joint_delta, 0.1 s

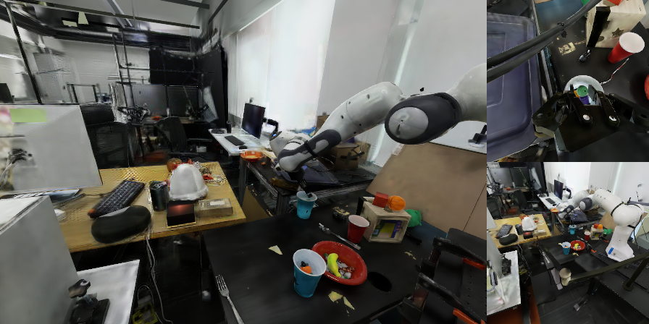R joints -5 76 -5 -52 -26 107 -46, 666 -198 128, -34 -45 -82, -78 62 -2, 40. Camera 247 601 602, 70 -61 -36, -65 -76 4

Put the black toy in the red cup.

R459378504388553473547499
